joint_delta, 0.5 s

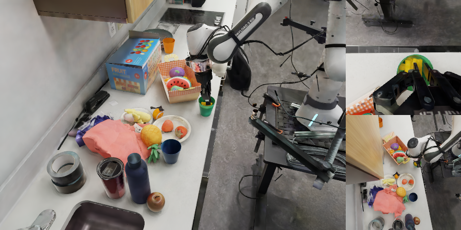R joints -5 15 18 -123 4 124 8, 485 144 87, -26 9 -96, -4 99 11, 18. Camera 378 1057 850, 21 -70 -68, -96 -29 -1

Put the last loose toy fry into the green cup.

R500384503434501516507534
